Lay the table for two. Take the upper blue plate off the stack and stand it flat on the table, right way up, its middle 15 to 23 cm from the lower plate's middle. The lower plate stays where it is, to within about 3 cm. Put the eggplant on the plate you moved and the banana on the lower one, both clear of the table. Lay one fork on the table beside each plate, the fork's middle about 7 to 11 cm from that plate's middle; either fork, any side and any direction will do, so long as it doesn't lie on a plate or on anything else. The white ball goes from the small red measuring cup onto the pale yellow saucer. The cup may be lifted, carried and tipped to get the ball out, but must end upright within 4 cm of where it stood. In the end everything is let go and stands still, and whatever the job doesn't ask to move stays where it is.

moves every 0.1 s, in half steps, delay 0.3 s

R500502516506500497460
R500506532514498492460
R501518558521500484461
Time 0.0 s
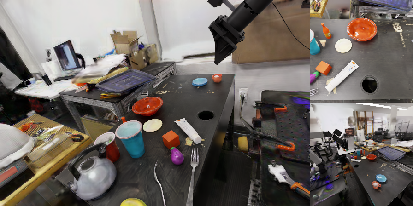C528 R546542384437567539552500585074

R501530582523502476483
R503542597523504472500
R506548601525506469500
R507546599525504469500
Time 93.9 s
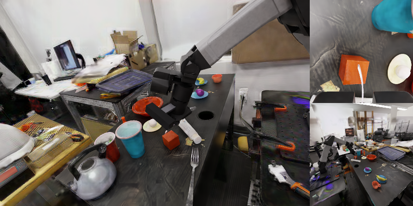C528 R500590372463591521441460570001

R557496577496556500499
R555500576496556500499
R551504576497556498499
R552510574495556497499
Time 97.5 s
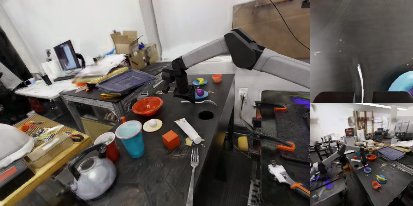C528 R529608431508594534549466581001

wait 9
R498500499500500500523
R498500499500500500523
R498500499500500500519
hold
hold
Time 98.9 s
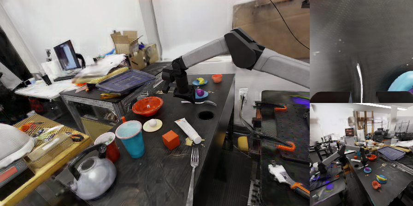C528 R529608431508593535549466580015

hold
R498492499501500503500
R495480501502500504500
R492456502505500507500
R490432501507500511500
R475408499511492520500
R462384498515484530500
R450388478510470534524
R440408460509456536524
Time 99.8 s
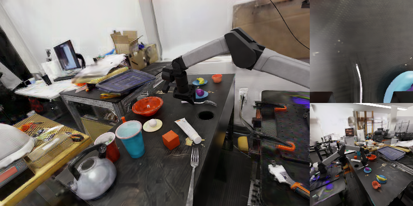C528 R529607432508593535549465580024

R447440436502448529513
R456464421495444520500
R462474418493442519500
R467472418493442519500
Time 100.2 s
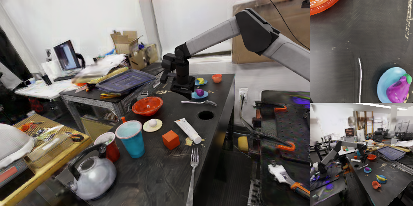C528 R526594427494593537543469585050

R470464417492442521500
R464458419495442525500
R462460418495442525500
R463464416495442525500
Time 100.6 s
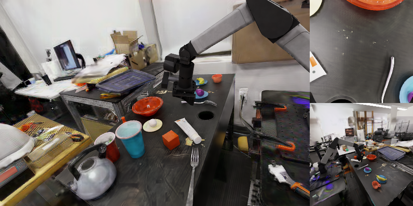C528 R524595412483595526520478595048

R464470414493442524500
R469472415493442524500
R470474413493442524500
R470474413492442525500
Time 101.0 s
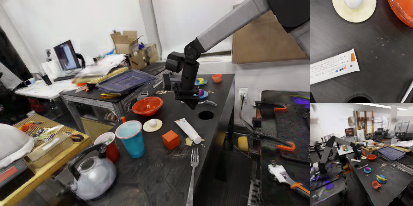C528 R520592399471595514496485599048

R471474411492442525500
R473476412494444526500
R474476410494444526500
R474478410492444525500
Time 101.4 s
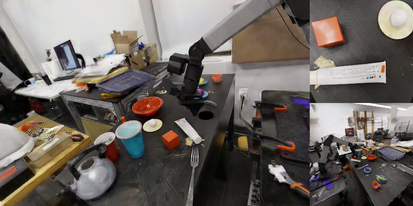C528 R517592386464593498471491595048

R474480410491442527500
R475482411491442527500
R481482410491444527500
R482482413492446525500
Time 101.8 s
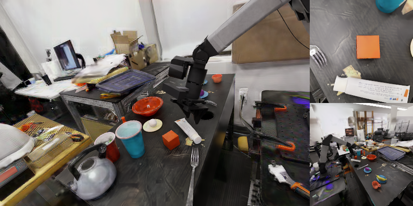C528 R514593372460590482448494585048

R485478435494458522500
R486478445494464522500
R491480453495468520500
R492484454496470519500
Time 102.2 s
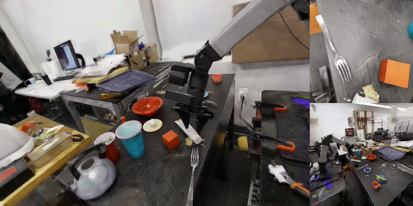C528 R512594359461586466429496570048

R495488458496472514500
R497488466497478512500
R500490472498482511500
R500494477499486509500
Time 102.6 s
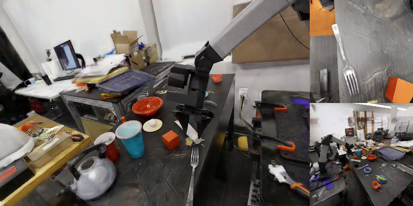C528 R510593352462582458420494560048

R501496475498486508500
R502496473498486508500
R501498478499486506500
R502500480500488504500
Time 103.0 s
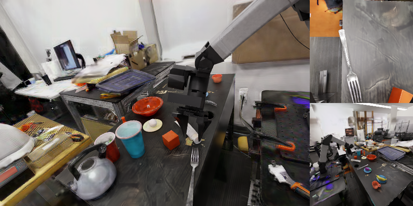C528 R509592349463581454416492554048

R501502482500490504500
R502502485500492504500
R502502489500494504500
R502502492
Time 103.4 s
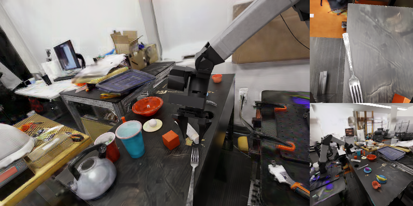C528 R508592346463580452414491551048

R501502494
R501502494
R501502494
R503502495
R503502495
hold
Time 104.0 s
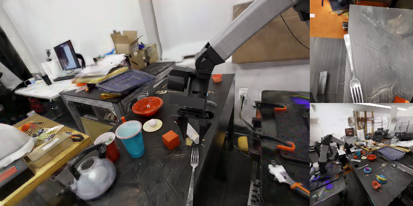C528 R508592345464580451414491550048

R498494499
R497492501
R497492501
R499492502
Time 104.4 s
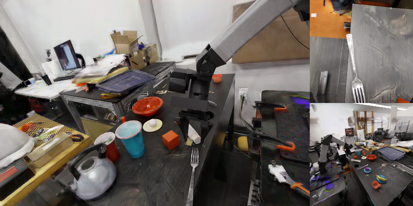C528 R509593344464579451413491548048

R499492502
R499492502
R499494502
R500494500
R500496500
hold
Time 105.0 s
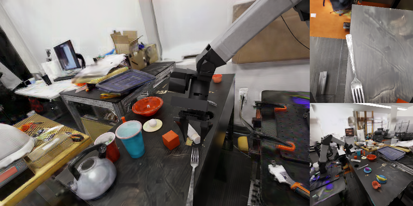C528 R509593344464579451413490548048

hold
hold
hold
R497506489499498497482
